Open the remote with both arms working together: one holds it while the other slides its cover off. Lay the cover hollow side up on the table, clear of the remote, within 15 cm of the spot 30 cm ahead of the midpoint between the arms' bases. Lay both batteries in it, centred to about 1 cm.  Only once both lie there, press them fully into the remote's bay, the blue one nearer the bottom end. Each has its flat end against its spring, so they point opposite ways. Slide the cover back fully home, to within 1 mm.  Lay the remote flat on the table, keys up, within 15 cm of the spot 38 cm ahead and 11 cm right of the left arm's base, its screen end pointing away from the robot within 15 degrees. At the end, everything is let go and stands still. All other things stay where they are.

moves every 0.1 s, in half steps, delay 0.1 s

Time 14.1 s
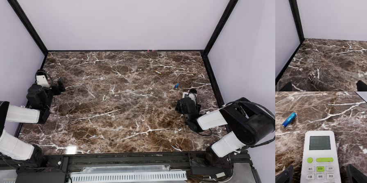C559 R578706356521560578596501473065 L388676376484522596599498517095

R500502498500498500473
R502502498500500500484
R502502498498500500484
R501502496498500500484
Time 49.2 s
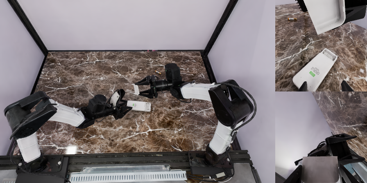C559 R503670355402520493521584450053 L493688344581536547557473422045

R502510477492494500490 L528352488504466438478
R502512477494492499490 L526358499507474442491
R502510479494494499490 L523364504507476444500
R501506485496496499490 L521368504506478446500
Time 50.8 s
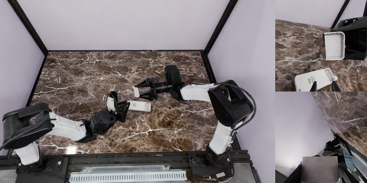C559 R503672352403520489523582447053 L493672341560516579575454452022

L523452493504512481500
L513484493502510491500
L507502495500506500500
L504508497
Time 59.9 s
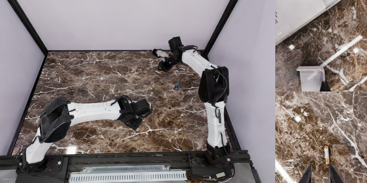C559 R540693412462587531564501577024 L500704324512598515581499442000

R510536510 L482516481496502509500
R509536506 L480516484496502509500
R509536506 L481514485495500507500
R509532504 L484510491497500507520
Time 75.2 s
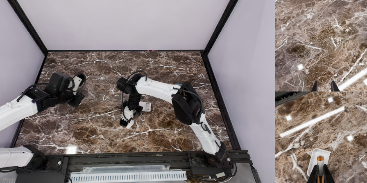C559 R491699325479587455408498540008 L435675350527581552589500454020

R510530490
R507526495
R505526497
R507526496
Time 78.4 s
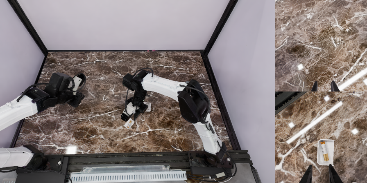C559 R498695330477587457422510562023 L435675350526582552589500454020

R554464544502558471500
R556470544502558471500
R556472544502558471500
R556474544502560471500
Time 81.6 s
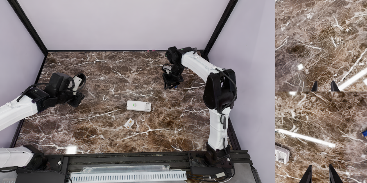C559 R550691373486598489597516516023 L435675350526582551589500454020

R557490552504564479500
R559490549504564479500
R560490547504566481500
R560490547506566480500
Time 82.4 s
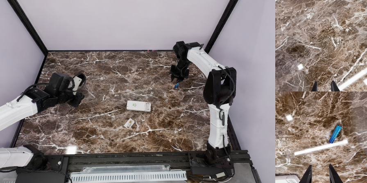C559 R561692384491599495592507462023 L435675350526582551589500454020

R552496535504550481500
R542502526505536483500
R532504518505526485500
R527506515506518487500
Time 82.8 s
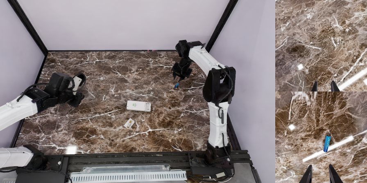C559 R564693387493600496584503446023 L435675350526582551589500454020

R528512517506516487500
R529516515506514487500
R529522515506514487500
R530522517506512487500
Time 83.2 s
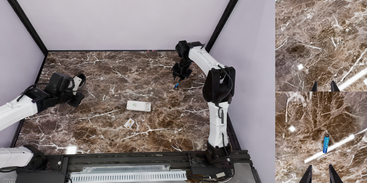C559 R564695386494600495582502443023 L435675350526582551589500454020

R528514519506512489500
R526506519508510488500
R525502515506508489500
R524500516506508489500
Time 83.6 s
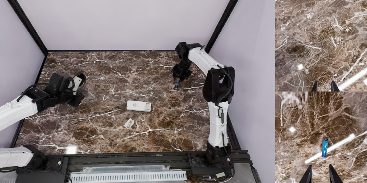C559 R565696387494600495581502442023 L435675350526582551589500454020

R523500514506508489500
R523500514506508489500
R521498514506506489500
R516498511504504491500
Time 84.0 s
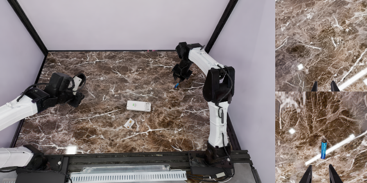C559 R567696388497600497580500440023 L435675350526582551589500454020

R509498506503502495500
R503498505
R499496504
R496496503
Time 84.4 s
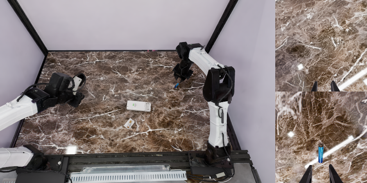C559 R568697388500600497579499439023 L435675350526582551589500454020

R496496503
R496496501
R496496501
R496496501
R496496501
R498496500
R498498500
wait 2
R498514500500502500500
R500530500
R500532498
R501542494498504498500
R502544489496504499500
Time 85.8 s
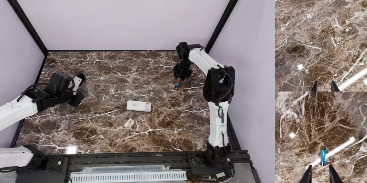C559 R568698389499600500579500439023 L435675350526582551589500454020

R502544489496504499500
R502544489496504499500
R502538489494504499500
R504536489494504499500
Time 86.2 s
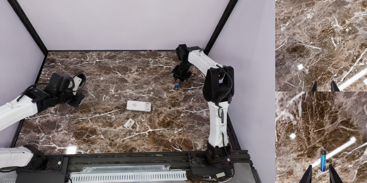C559 R568702390499600500578501438023 L435675350526582551589500454020

R504538487494502499500
R504538487494502499500
R504538487494502499500
R504532487494502499500
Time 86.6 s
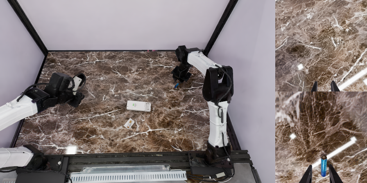C559 R568704390499600500578501437023 L435675350526582551589500454020

R504526487494502499500
R503524485493502497500
R503522485493502497500
R503522485493502497500
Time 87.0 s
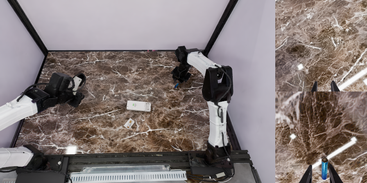C559 R568705390499600500578501437023 L435675350526582551589500454020

R503520485494500499500
R502514489
R501504496
R500498500500500500476
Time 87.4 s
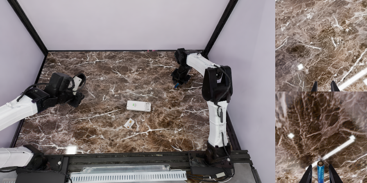C559 R568708388500600497578498437023 L435675350526582551589500454020

R500498500500500500476
R500498500500500500488
R500498500500500500492
R500498500500500500492
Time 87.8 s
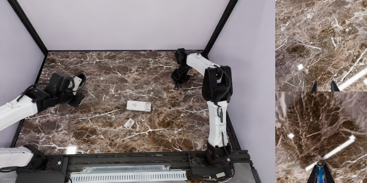C559 R568708388500600497578499437008 L435675350526582551589500454020

R500498502500500500492
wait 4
R498472500
R498446500502498500492
R484422491502482500492
R473406475500466500492
R462408461500452500492
R452404454502442500492
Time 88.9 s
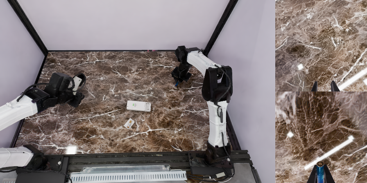C559 R567702387500600495582497443008 L435675350526582551589500454020

R444412454506436501492
R444424454506434501492
R449446451504434501492
R455462448502436500492
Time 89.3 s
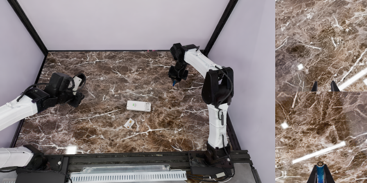C559 R559693383500600498595499468008 L435675350526582551589500454020

R455472448500436500492
R454472452502434500492
R450470455504434501492
R450468455507434503492
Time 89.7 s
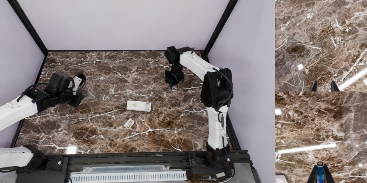C559 R553694376502600494600498496008 L435675350526582551589500454020

R449468457507434505492
R449466461509434504492
R448468465509434504492
R448470463509434504492
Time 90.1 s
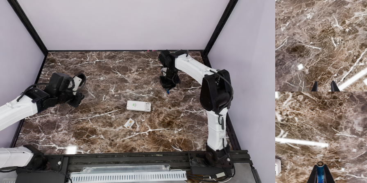C559 R547693369503600494597498525008 L435675350526582551589500454020

R447472462509434504492
R449472461509434504492
R450472463509434506492
R450472465507434507492
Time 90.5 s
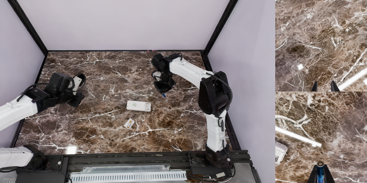C559 R540693364504600494586499552008 L435675350526582551589500454020

R450472463507436507492
R449472461507436507492
R449472459507434507492
R447472458507434507492
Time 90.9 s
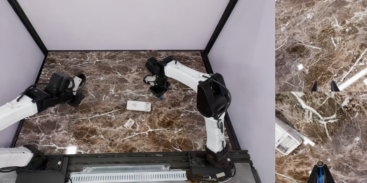C559 R533693359505600495568500574008 L435675350526582551589500454020

R447472460507434507492
R449472459507434507492
R451474459505434507492
R451474459505436507492
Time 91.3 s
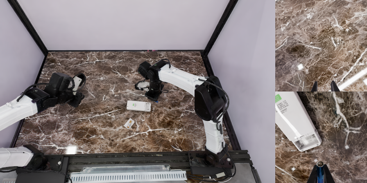C559 R525693354505600497543501590008 L435675350526582551589500454020

R449474459505436507492
R449474459505436507492
R447474460505434507492
R446474462505434507492
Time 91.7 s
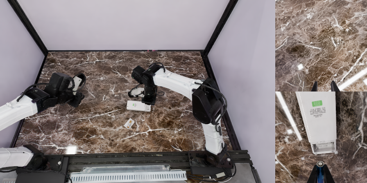C559 R519693348505600497517502599008 L435675350526582551589500454020

R444474462505434507492
R444474462505434507492
R444480462503434505492
R447486460503434504492
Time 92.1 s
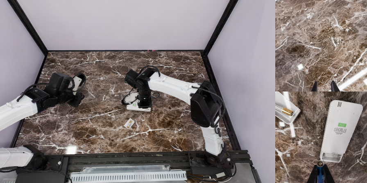C559 R510691343502600501487500599008 L435675350526582551589500454020

R449490459500434502492
R454496454500434500492
R454498454500434500492
R454502454500434498492
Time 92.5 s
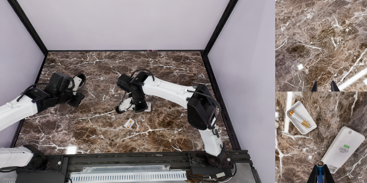C559 R502691338500600502460498591008 L435675350526582551589500454020

R454508454500434498492
R454516454500434498492
R463524456500440498492
R466524462500448500492
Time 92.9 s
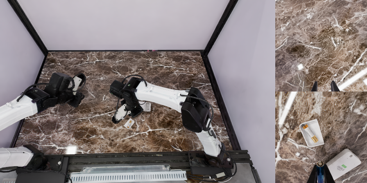C559 R495694332501600501435500576008 L435675350526582551589500454020

R468520472500456502492
R469514480501464504492
R475506487501474504492
R475504489501478506492
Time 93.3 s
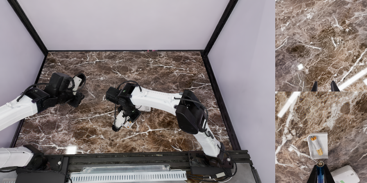C559 R493698328503600501424502565008 L435675350526582551589500454020

R475502489501480506492
R475504485501478506492
R476508482501478504492
R476510482501478504492
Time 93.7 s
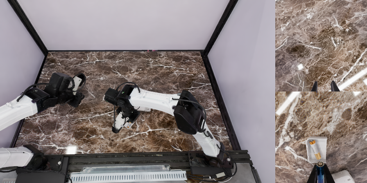C559 R492699328503600501420502560008 L435675350526582551589500454020

R476506484501480506492
R479500488501486506492
R484498491501488506492
R488496490501492504492
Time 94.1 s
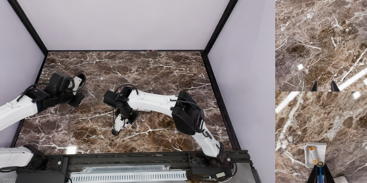C559 R490700327502600501417501556008 L435675350526582551589500454020

R490496490500492502492
R490496490500492502492
R492496489500494502492
R493496493
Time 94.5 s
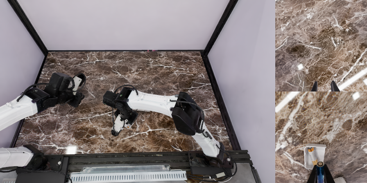C559 R489700326501600502416500554008 L435675350526582551589500454020

R496496499
R496498503
R498498502
R498498502
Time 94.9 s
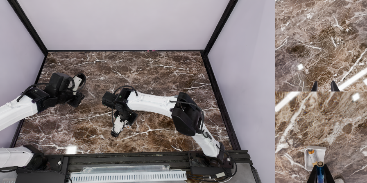C559 R489700325501600502415500553008 L435675350526582551589500454020

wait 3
R500508502500496500492
R500518502500492502492
R500524502500492500492
R504530499
R509536496
R513540495
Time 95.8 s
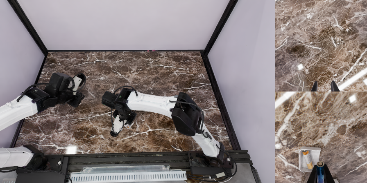C559 R487701326497600503414496550008 L435675350526582551589500454020

R517542495497500495492
R515538495497500495492
R515530495497500495492
R511522496
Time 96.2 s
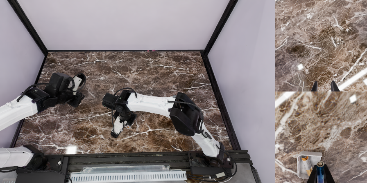C559 R487704326498600503413496550008 L435675350526582551589500454020

R513522495497500495492
R515522495497500495492
R515520495497500495492
R517520495497500495492
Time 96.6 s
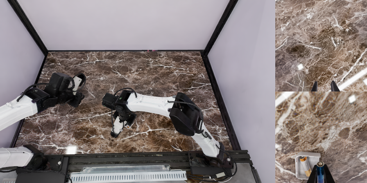C559 R487704326497600503413496550008 L435675350526582551589500454020

R515518493497500495514
R509512496
R504506497
R502502500500500498491
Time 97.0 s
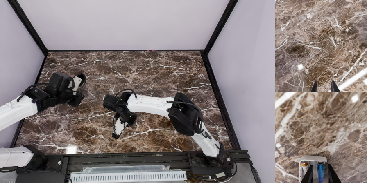C559 R488707325500600502413499550021 L435675350526582551589500454020

R502500498500500500490
R500498498500500500493
R500498500
hold
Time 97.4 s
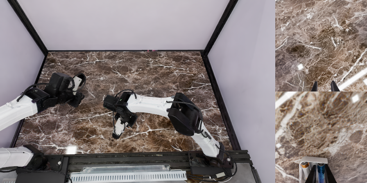C559 R489707325500600502413499550012 L435675350526582551589500454020

hold
R502496498
R503494495
R505492495
R507488495
R504486497
R504486497
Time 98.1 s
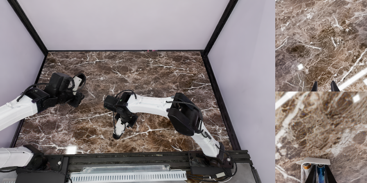C559 R489708325501600502413499550012 L435675350526582551589500454020

R502486498
R502484498
R500486498
R500486498
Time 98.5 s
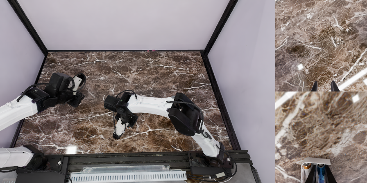C559 R490708325500600502413499550012 L435675350526582551589500454020

R498486500
R498486500
R498488500
R498492500
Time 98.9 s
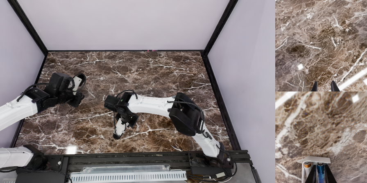C559 R489706325499600503413498550012 L435675350526582551589500454020

hold
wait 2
R502494498
R500488498
R500486500500510498500
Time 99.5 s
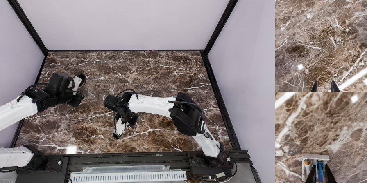C559 R490706325500600502413499550012 L435675350526582551589500454020

R496482501500518500500
R492482502502534502500
R491484504505546503500
R491484504505554503505
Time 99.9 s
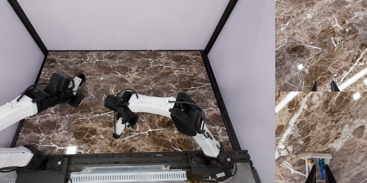C559 R491705324502600502419500559012 L435675350526582551589500454020

R491484506507558503505
R491484506509560502500
R491484508508562500500
R489484508509562502500
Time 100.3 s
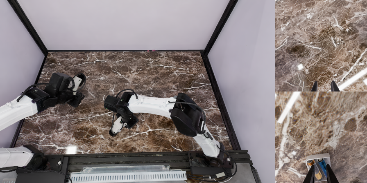C559 R491705324503600502437500578016 L435675350526582551589500454020

R490484510511564502500
R490488512511564502500
R490488510511564502500
R488488511511562504500
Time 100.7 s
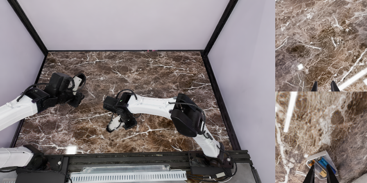C559 R492704324504600503462499592016 L435675350526582551589500454020

R490490510511562502500
R492490512511562502500
R490490512511564504500
R490492512511564504500
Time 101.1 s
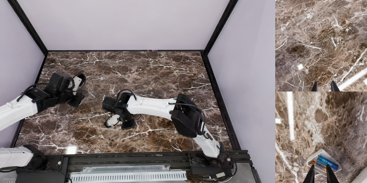C559 R492703323505600505489496599016 L435675350526582551589500454020

R492494512511564504500
R492494512513562504500
R490492512513562504500
R490492512513562504500
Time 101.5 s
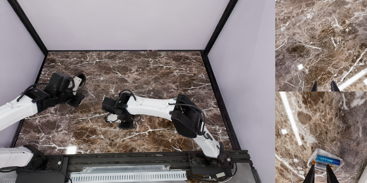C559 R493703323507600506517493598016 L435675350526582551589500454020

R490492512513562504500
R490494512513562504500
R492496512513562504500
R493498514515562503500
